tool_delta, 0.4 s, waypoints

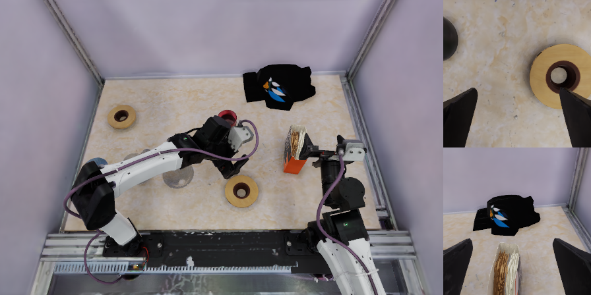R 265 670 401, 5 -19 98, 100 7 -3, 91. L -2 817 409, 59 75 31, 47 0 -88, 91. Camera 955, -3 87 49, 100 4 0

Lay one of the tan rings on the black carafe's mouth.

R500500500500500500500 L469521520500491501501
